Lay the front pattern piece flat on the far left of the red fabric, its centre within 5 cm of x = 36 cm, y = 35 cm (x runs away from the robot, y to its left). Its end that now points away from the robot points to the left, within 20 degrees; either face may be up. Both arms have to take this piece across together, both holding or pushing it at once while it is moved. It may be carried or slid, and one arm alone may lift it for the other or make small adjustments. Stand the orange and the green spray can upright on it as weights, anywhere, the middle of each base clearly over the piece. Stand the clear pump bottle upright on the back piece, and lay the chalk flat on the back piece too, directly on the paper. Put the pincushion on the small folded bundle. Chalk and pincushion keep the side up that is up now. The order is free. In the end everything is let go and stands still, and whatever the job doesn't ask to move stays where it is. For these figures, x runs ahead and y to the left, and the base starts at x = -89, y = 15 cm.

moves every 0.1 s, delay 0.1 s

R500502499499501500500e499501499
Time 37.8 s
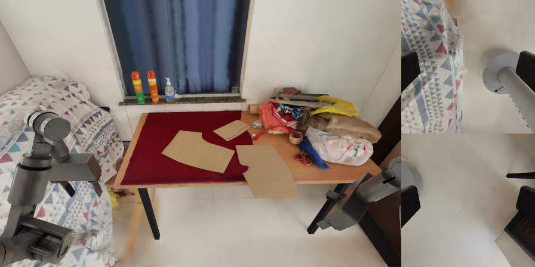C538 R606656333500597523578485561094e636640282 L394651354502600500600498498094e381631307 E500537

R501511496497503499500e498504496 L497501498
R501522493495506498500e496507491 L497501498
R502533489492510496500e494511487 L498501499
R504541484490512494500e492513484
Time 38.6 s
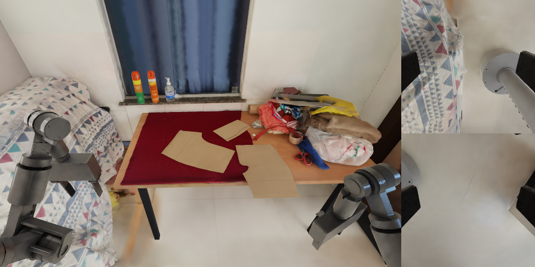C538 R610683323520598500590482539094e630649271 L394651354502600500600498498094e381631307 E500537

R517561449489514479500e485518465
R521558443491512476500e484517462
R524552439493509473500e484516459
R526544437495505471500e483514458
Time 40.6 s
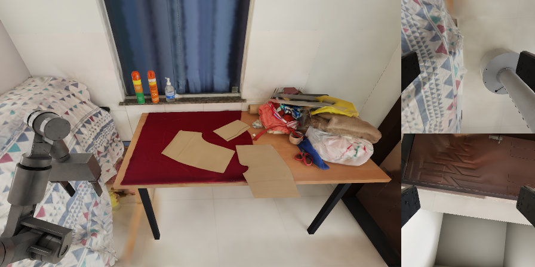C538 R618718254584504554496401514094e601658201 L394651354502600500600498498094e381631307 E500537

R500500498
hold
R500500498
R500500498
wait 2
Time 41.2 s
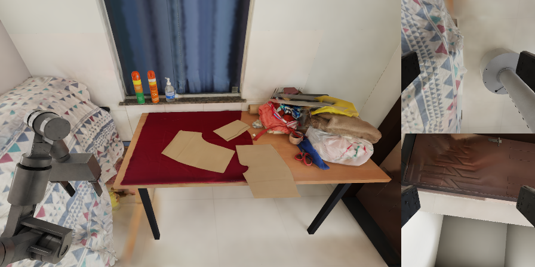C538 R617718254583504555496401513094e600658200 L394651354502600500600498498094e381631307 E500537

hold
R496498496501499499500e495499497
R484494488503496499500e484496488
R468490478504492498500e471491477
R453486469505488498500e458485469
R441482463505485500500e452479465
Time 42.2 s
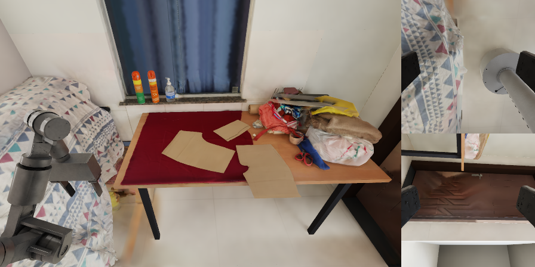C538 R579706231559497580495400500094e572645180 L394651354502600500600498498094e381631307 E500537

R466490482499492504500e479484489
R486495493500497501500e491494497
R498499499
hold
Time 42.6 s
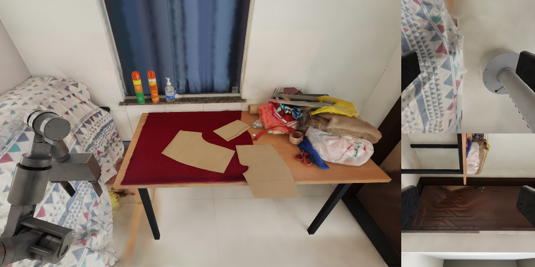C538 R567702225551500586500400500094e564638175 L394651354502600500600498498094e381631307 E500537

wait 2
B505499502
B510498503
B515498503
B518497503
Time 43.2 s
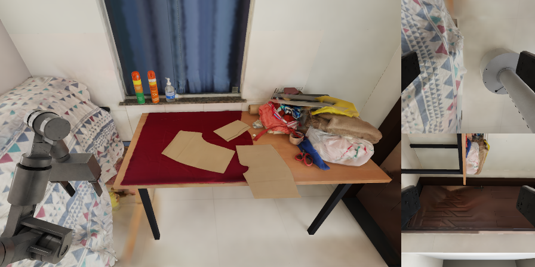C538 R567703226551500586499400500094e564639176 L394651355502600500600498498094e381631308 E500537

B519497503
B519497503
B519497503
B519497503
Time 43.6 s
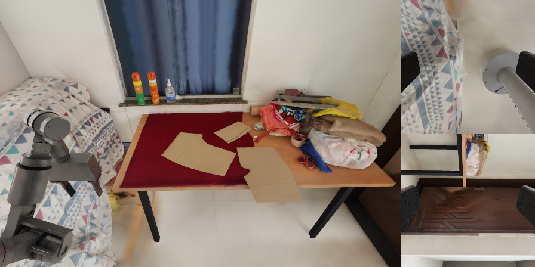C537 R569702227551500586499400500094e566638177 L395650356502600500600498498094e383630309 E500537

B518496503
B518496503
B518496503
B519497503
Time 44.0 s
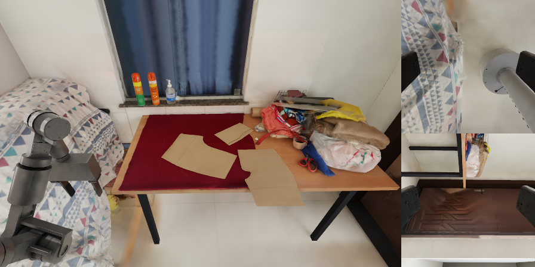C538 R569700228550500586499400500094e566636178 L394649356502600500600498499094e382628309 E500537

B519497504
B519497503
B519497503
B519497503
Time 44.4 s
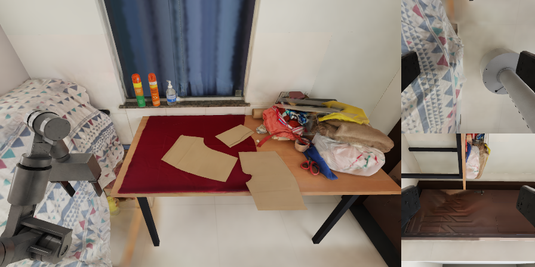C538 R567703228551500586499400500094e563639178 L393651357502600500600498498094e381631310 E500537

B519496503
B519496503
B519496504
B519497504
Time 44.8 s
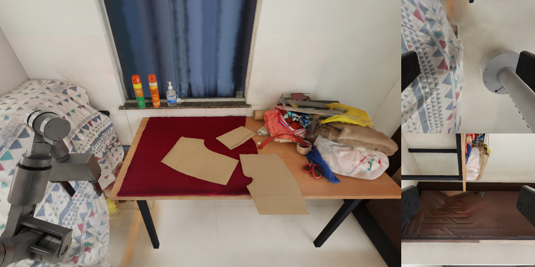C538 R572701226550500586499400500094e569638176 L397650353502600500600498499094e385630306 E500537

B519497503
B519497503
B519497503
B519496503
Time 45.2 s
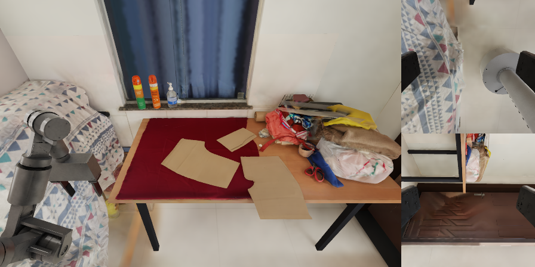C537 R572702228549500587499400500094e569638178 L395651354502600500600498500094e384630306 E500537

B519496503
B519496503
B519497503
B518497503
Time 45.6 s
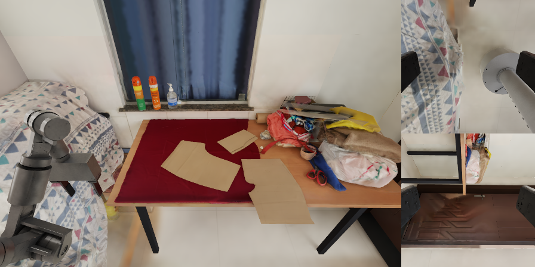C537 R570703230550500586499400500094e567639180 L396651357502600500600498499094e384631310 E500537

B518497504
B518497504
B519497504
B519497503
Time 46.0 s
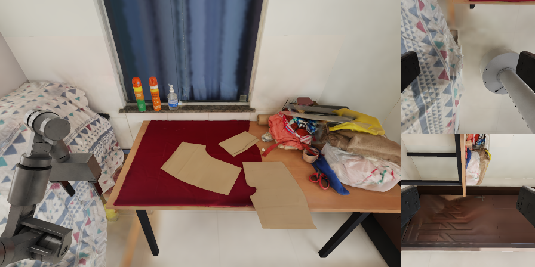C538 R575700225550500586499400500094e572636175 L400648353502600500600498499094e389628306 E500537

B519496503
B519496503
B519496503
B519497503
